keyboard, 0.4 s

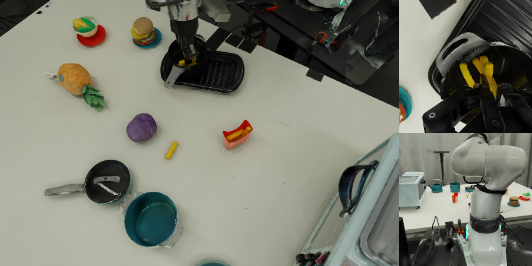R -43 605 556, 1 100 -1, 40 -1 -92, 11. Camera 665, -1 89 45, 100 1 0

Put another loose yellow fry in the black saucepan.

> x11
